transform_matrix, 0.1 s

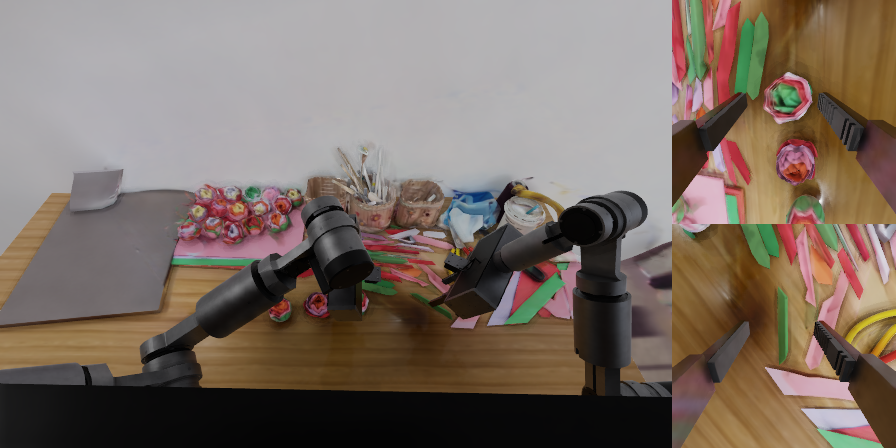R 457 -214 70, 20 28 -94, 81 -58 0, 55. L 454 -45 66, 18 -20 -96, -98 2 -18, 59. Base. Head 0 50. Camera 143 0 653, 64 0 -77, 2 -100 1
right matrix: 0.545 0.814 0.201 0.457 0.765 -0.581 0.277 -0.214 0.343 0.003 -0.939 0.070; gripper: 0.055
left matrix: -0.052 -0.983 0.176 0.454 -0.980 0.015 -0.201 -0.045 0.195 -0.183 -0.964 0.066; gripper: 0.059
base: 0.000 0.000 0.000
head: 0.000 0.871

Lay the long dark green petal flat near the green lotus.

right matrix: 0.547 0.813 0.201 0.457 0.765 -0.582 0.276 -0.214 0.341 0.003 -0.940 0.070; gripper: 0.056
left matrix: -0.052 -0.983 0.178 0.455 -0.979 0.015 -0.202 -0.045 0.196 -0.184 -0.963 0.072; gripper: 0.058
head: 0.000 0.868
